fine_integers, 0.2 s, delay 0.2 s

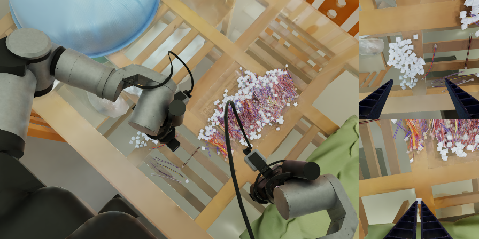R 382 -146 70, 4 25 -97, 99 -16 0, 8. L 288 165 68, -1 0 -100, -7 -100 0, 99. Camera 200 -2 996, 17 15 -97, 67 -74 0
38201,-14569,6973,-22583,-19212,-2899,816,28830,16542,6755,31394,-1174,-108,9872

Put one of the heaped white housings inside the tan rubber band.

38477,-17954,5990,-22973,-19037,-2709,0,29951,11847,5720,31411,-887,32,9908
